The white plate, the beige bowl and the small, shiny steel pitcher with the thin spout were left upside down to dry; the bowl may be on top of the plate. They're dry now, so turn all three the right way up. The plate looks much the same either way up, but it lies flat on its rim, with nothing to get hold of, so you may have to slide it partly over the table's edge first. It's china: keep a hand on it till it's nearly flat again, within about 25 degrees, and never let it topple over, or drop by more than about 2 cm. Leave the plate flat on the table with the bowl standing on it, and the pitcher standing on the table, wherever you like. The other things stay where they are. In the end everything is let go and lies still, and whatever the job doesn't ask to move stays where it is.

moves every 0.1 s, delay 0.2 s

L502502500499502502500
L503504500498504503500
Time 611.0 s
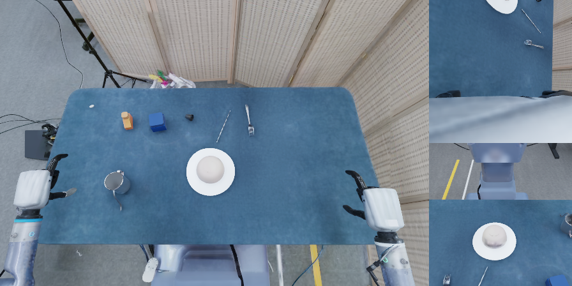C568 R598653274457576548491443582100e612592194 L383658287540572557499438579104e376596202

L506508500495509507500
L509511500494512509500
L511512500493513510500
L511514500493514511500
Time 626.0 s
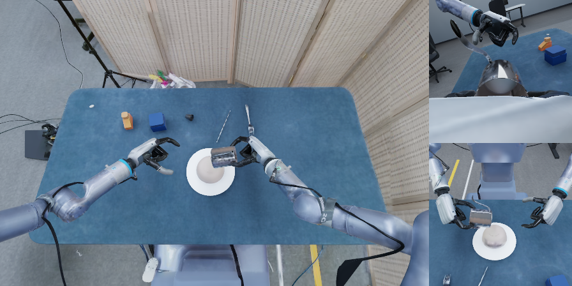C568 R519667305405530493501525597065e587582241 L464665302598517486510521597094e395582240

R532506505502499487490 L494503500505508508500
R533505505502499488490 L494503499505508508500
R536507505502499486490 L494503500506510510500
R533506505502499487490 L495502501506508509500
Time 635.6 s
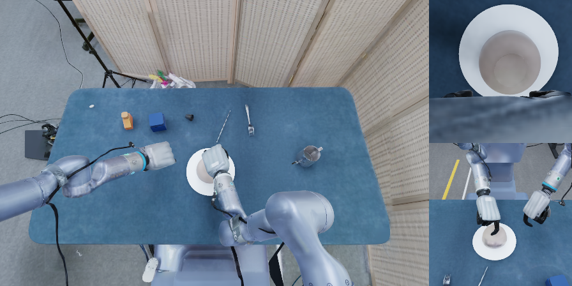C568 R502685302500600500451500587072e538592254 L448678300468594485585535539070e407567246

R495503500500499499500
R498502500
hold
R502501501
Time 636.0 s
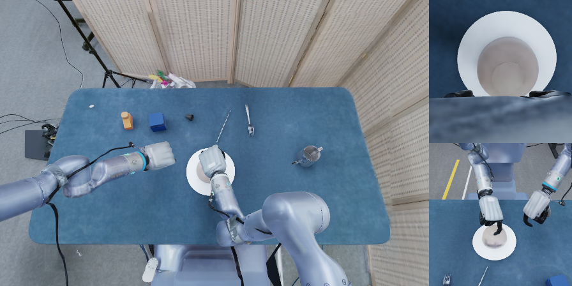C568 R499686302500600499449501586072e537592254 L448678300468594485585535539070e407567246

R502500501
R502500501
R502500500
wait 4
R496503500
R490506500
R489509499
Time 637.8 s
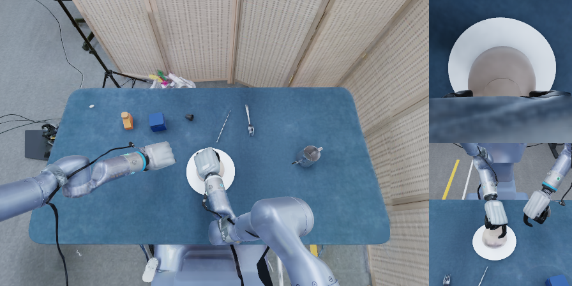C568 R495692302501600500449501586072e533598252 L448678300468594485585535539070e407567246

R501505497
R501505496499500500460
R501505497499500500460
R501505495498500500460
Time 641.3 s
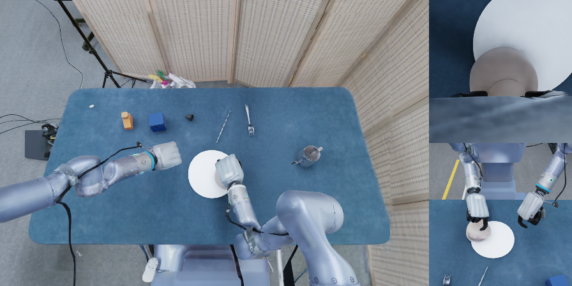C568 R515689294501600499454501589047e545596254 L455680300468594485585535539070e408572248

R525499494501502500490 L531509502
R525499495 L532508500
R523499494502502500490 L532508501
R524499494502502500490 L533509502
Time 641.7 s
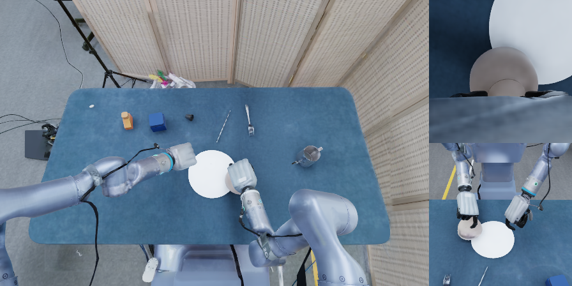C568 R525690290501600498457502590047e552597254 L467683301469594484585535539070e412580251

R522501494 L532508501
R521500495501502501490 L532508501
R522501494 L534509502
R521501495501502500490 L533508500e523516504
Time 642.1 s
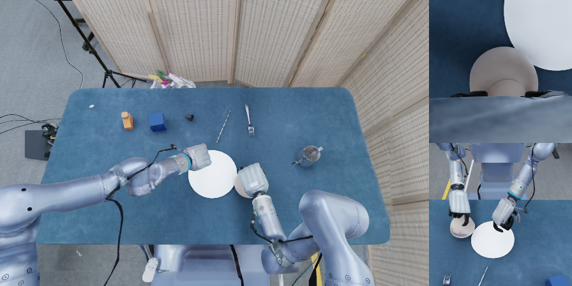C568 R536691287500600499459501591047e558599253 L481687302468594484585535539070e421588255

R521501494 L533508500e524515503
R522501494501502500490 L534509500
R521501495 L532508499500501499500
R518501496 L533509499
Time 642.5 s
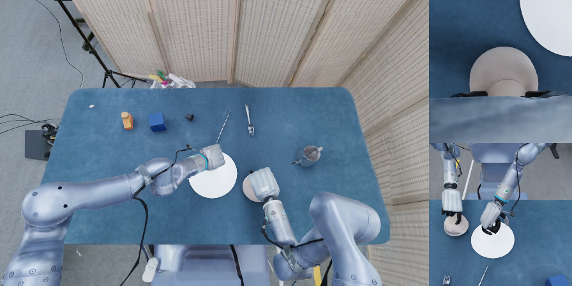C568 R544692284500600499461501592047e563601252 L492690303468594485585535539070e430593256

R518502495501501500490 L534510501
R517502496 L533509498
R510502499 L528508498
R505502502502501500490 L524507499
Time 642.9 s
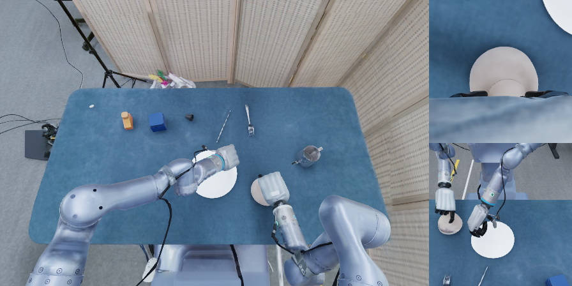C568 R551694280501600498463502593047e568603250 L505694304469594485585534539070e442597256

R501502502 L521506498
R501502501 L517506498
R501502501 L514504499
R501502500 L511503498
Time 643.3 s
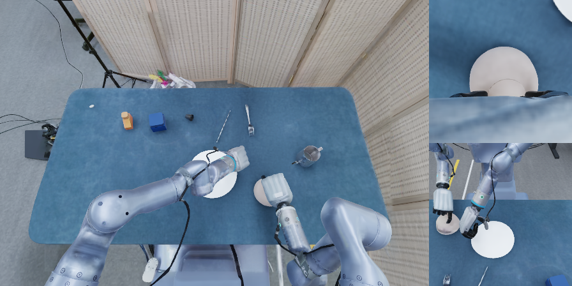C568 R554695280501600500464501593047e569604249 L513697304469594485585535539070e452600254

R500502500 L509502498
R500503499 L508502499
R500504499 L509502499
R500504499 L509502499
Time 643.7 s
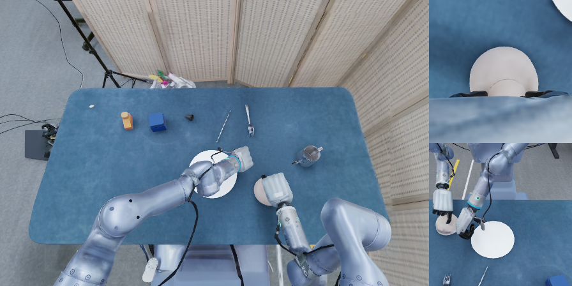C568 R554695281501600501464500593047e569605249 L517698304469594485585535539070e456602253

R500505498 L509502499
R500505497 L506502498
R500504497 L503501498
R500504497
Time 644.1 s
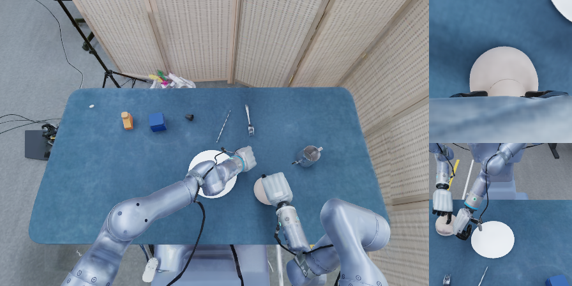C568 R554695281501600502464499593047e569606249 L520699304469594485586534539070e459604251

R500504497
R500504496
R500504496
R500504497
R500504497
R500504496
R500504496
R500504497
R500504497
R500504497
R500504497
R500504496 L500505496500501500500
R500504496 L499510493500502500500
R500504497 L498509495
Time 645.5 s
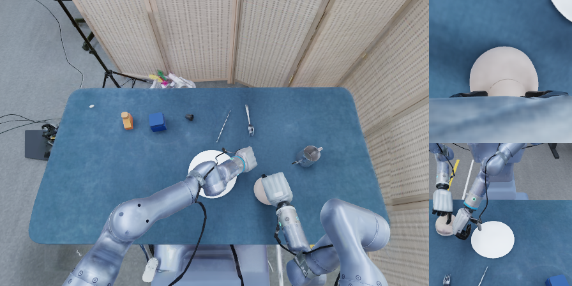C568 R554695281501600502464499593047e569606249 L520699304469594485586534539070e459604251

R500504497 L498508497501501500500
R500504497 L499508497501501500500
R500504497 L498509496
R500504497 L498508497500502501500
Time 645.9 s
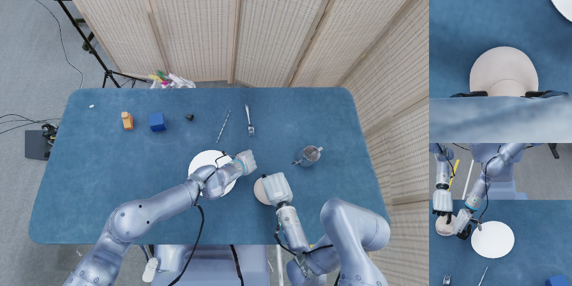C568 R554695281501600502464499593047e569606249 L520702302469594486586534537070e459606250

R500504497 L498506498
R500504497 L500506498
R500504497 L500506500
R500504497 L500505499
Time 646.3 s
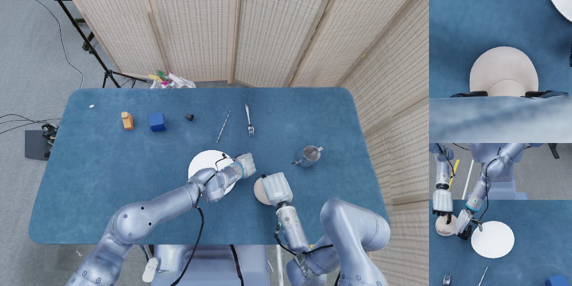C568 R554695281501600502464499593047e569606249 L520705300467594487587535535070e459608250

R500504497 L500504499
R500504497 L500503500
R500504497 L499502499
R500504497 L498502499
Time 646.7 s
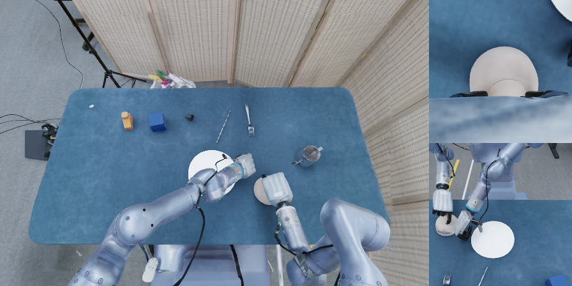C568 R554695281501600502464499593047e569606249 L520706300468594487587535535069e460609249

R500504497 L498502499
R500504497 L498502499
R500504497 L498502499
R500504497 L498502499
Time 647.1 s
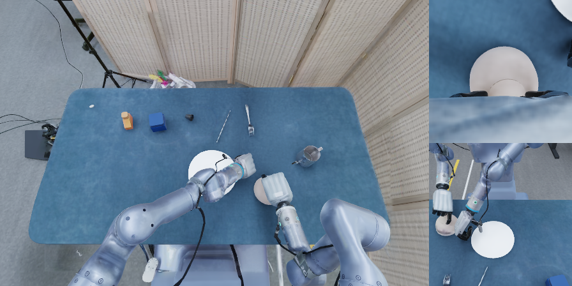C568 R554695281501600502464499593047e569606249 L520706301468594487587534535068e460609249

R500504497 L498502499
R500504497 L498502499
R500504497 L498502499
R500504497 L498502499
R500504497 L498502499
R500504497 L498502499
R500504497 L496501499
R500504497 L493500498
R500504497 L488500498
R500504497 L484500500
R500504497 L481500501
R500504497 L480500501
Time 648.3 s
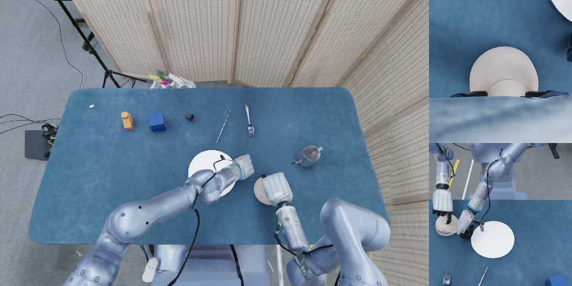C568 R554695281501600502464499593047e569606249 L518706299469594486587534535068e457608250

R500504497 L478500501
R500504497 L476501501
R500504497 L475501501
R500504497 L474500500
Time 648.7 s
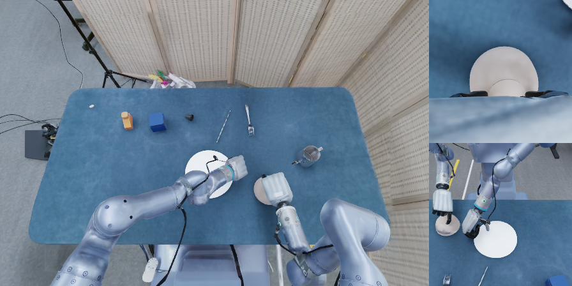C568 R554695281501600502464499593047e569606249 L511706298469594486587534535068e449607253

R500504497 L474500500
R500504497 L474501501
R500504497 L475501500
R500504497 L474501500
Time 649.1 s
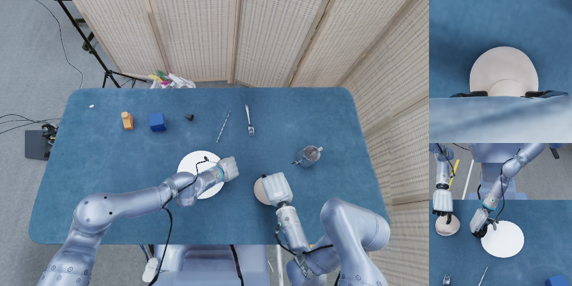C568 R554695281501600502464499593047e569606249 L502706297468594487587534534068e438607253

R500504497 L474501500
R500504497 L474501500
R500504497 L474501499
R500504497 L474501499
